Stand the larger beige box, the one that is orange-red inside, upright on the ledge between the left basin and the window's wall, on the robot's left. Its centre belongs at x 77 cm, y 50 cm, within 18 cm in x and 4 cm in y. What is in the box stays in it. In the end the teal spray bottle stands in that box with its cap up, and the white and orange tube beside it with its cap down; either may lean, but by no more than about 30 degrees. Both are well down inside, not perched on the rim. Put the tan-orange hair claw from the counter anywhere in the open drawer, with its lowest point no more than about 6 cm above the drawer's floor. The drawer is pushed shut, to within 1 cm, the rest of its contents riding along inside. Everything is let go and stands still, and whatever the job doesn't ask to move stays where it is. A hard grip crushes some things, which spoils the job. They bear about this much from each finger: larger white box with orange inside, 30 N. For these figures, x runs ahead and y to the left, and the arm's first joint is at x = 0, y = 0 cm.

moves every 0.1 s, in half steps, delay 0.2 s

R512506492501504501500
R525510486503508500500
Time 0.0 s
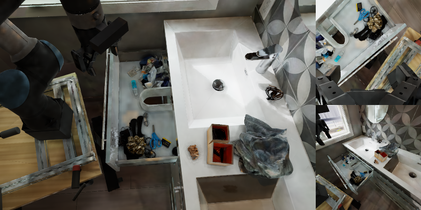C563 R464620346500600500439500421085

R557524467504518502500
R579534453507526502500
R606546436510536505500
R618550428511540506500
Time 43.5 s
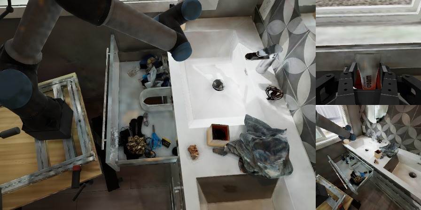C563 R532670477497558581600502503037

R501496499501500499511
R501490489
R503482476
R504464445497500500500
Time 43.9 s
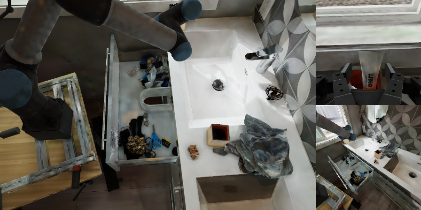C563 R532670477497558581600501503052

R507448421
R507456386489496497500
R506472367483494494500
R504488350476492492500
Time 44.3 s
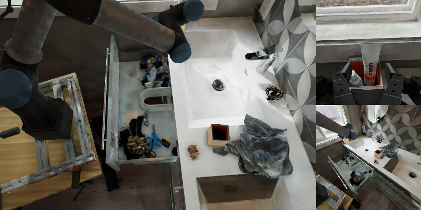C563 R532664464496560580600502503052

R504492347473492492500
R506496346473490492500
R504496347473490492500
R504496347473490492500
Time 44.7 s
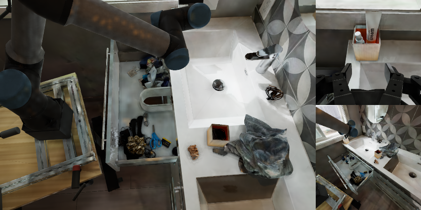C563 R533664437495573569600498509052

R503496346472492493500
R503496346472492493500
R503498346473492492500
R503498346473490492500
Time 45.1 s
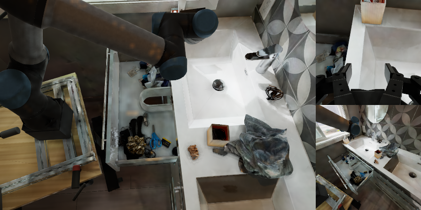C563 R534665405495585553599496516052

R503498346473490492500
R503496346472490493500
R503496346472490493500
R501496347473490495500
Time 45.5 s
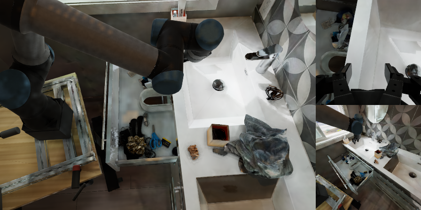C563 R534666378496593537597494524052

R501496347475490493500
R501496347473492492500
R503496346473492492500
R503498346473492492500
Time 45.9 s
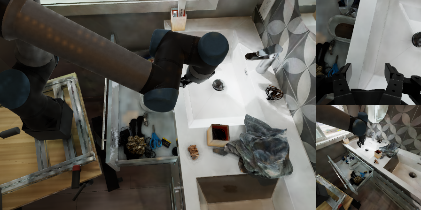C563 R535666353498597523595495530052

R503498346475490493500
R504508347478492493500
R504518350482494495500
R506530367489496497500
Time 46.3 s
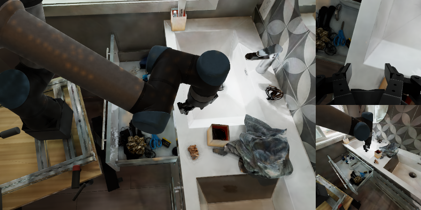C563 R536668322502600505593496536052

R505534384494498500500
R505528420
R504520445
R501508475
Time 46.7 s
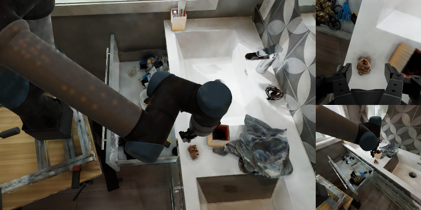C563 R537674304503600502593497538052

R501502486
R500496494
R500496494
R500496494
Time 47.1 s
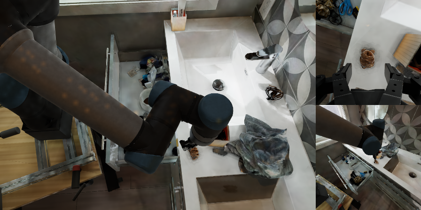C563 R537675301503600502593497538052

R500498497
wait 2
R500510500
R500524500
R500552500
R500572500
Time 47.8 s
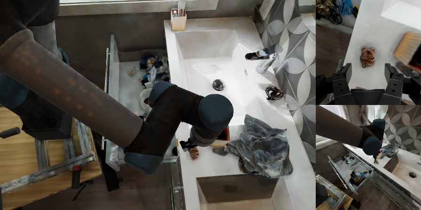C563 R537676301503600502593497538052

R500578500
R499570501
R499552501
R497540503
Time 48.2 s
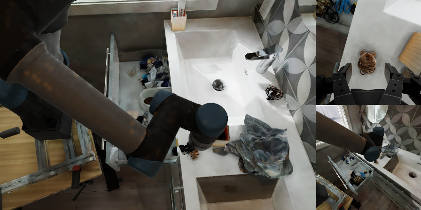C563 R537688301503600501593496538052

R499522501
R497514503
R497506503
R497504503
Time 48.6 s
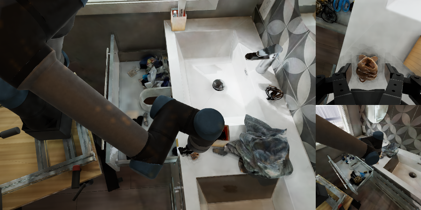C563 R537692301503600502593497538052

R497502503500500500460
R497502503500500500460
R499500501500500500460
R500500500500500500466
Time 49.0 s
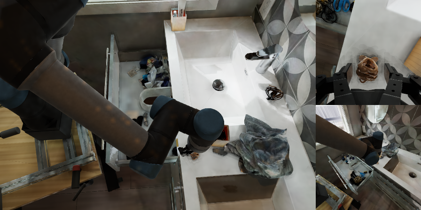C563 R537693301503600502593497538034

R499500501500500500469
R500500500500500500469
R499486501500500500469
R496472501
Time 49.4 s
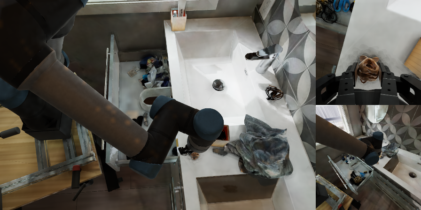C563 R537693301503600501593497538032

R485448511500506500490
R478434517499512499490
R455448552499530499490
R437472579499546499490
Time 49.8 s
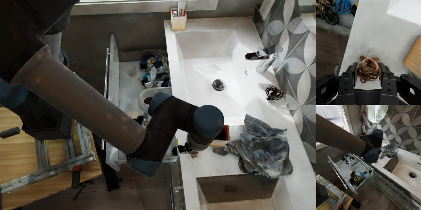C563 R535685303503600501594497534032

R418492609500560500490
R414492616500566500490
R411496622500568500490
R411498622499570499490
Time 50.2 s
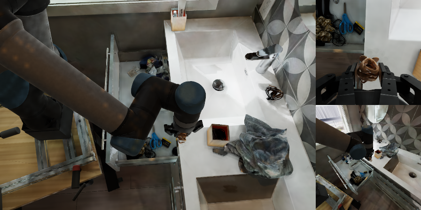C563 R519683323503600500600497495032

R412504623499568499490
R415510623499566499490
R419518625499564499490
R423526627499564499490
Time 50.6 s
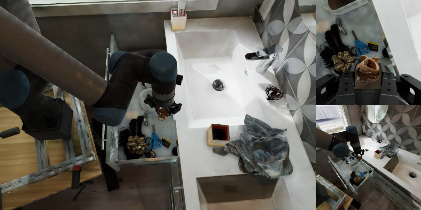C563 R504684342502600499591497458032

R425534628500562497490
R429540627501558499490
R432546627501556499490
R433550626500556500490
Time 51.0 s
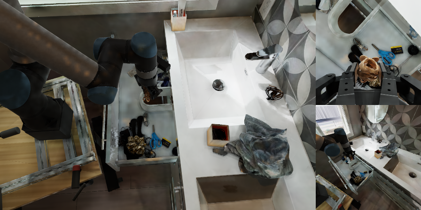C563 R489691369502600498564497423032

R432556627500556500490
R433558626500556500490
R436570620500552500490
R438582613500548500490
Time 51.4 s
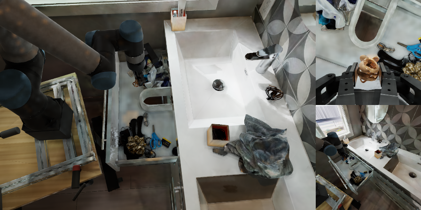C563 R478700389501600497537497407032

R447606594500538500490
R455620581500530500490
R469636555500516500490
R478642541500508500490
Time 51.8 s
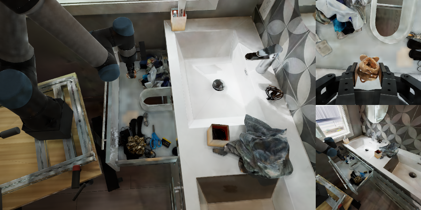C563 R468721408500600497510497401032

R486644526
R488638525
R492610515
R495584510
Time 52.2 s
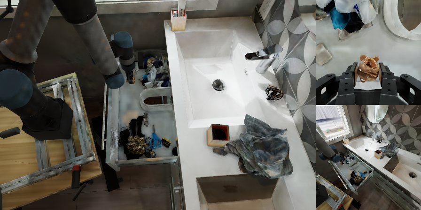C563 R465746413500600497507497400032

R498552504
R498540504
R500520503
R500510503
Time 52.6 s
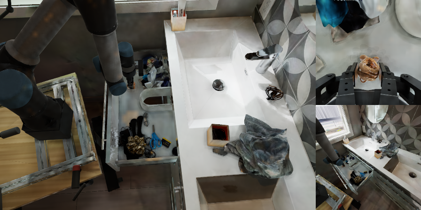C563 R464756414500600496507496400032

hold
hold
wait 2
R501500501500500500519
R501498501500500500519
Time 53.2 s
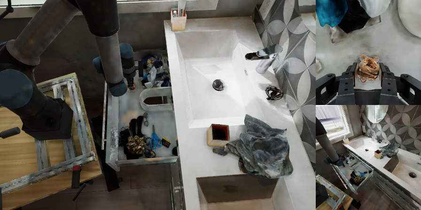C563 R464757414500600497507497400032

R500498500500500500519
R500498500500500500511
R500484500
R500472500
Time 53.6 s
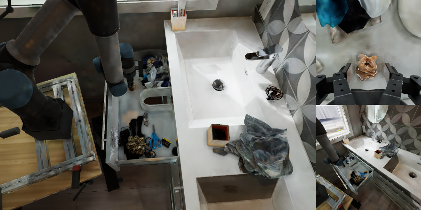C563 R464757414500600497507497400050

R500436500
R500412500
R497378503
R494366505
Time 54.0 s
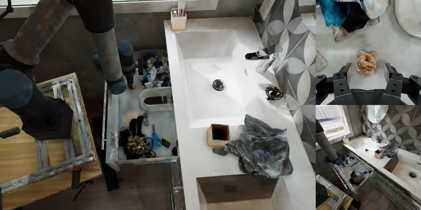C563 R464748414500600497507497400050

R491352508
R491352508
R478368509
R463386510502500496500
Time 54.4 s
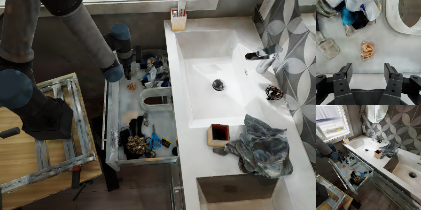C563 R462719416500600497507497400050

R425428509503500492500
R395458509503500486500
R369486508504500483500
R362492509505500482500
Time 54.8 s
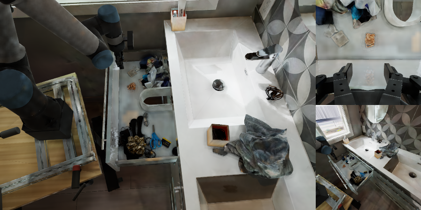C563 R448707417506600498507498400050

R379512507505500485500
R401526507503500486500
R446564503502500490500
R472594502
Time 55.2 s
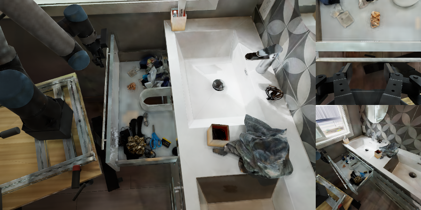C563 R429709419515599501507500400050

R497612497
R503608497
R506578497
R504552499
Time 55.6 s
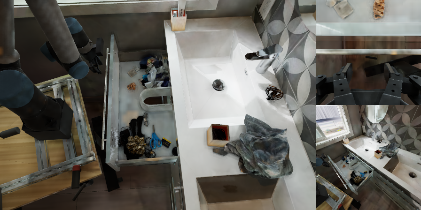C563 R426729419517599501507500400050

R504520499
R504510499
hold
hold
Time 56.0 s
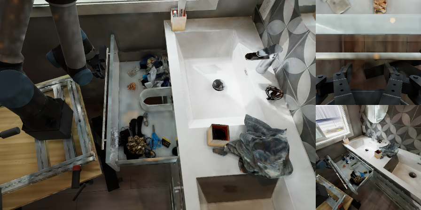C563 R426733419517599501507500400050

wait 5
R504500499
R508500500
R511500501
R513500502
R513500502
R513498502
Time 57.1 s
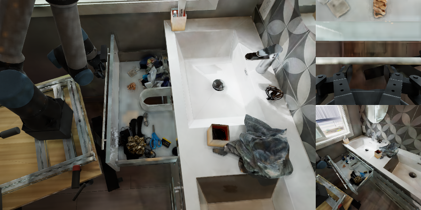C563 R428733419517599501507500400050

R520498501
R528498501
R544498503500500497500
R554498505
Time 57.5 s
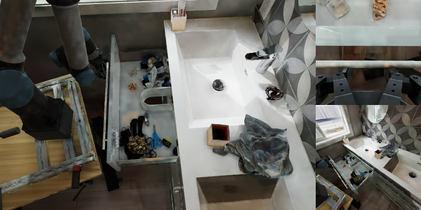C563 R432734419517599501507500400050

R569498507502500493500
R579498507500500492500
R594498509502500490500
R603498509502500490500
